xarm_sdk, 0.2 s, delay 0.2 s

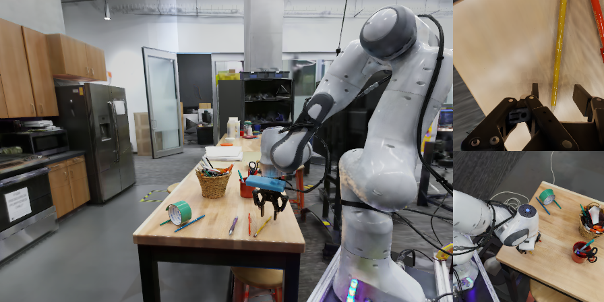R 325 -96 21, 2 2 -100, 99 14 2, 46. Camera -63 636 440, 62 -76 -19, -78 -63 -1
arm.set_servo_cartesian([325.5, -96.2, 21.4, 178.8, -0.9, 98.3])
arm.set_gripper_position(456)

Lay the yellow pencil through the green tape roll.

arm.set_servo_cartesian([327.7, -107.2, 13.7, 179.9, 0.3, 98.3])
arm.set_gripper_position(454)
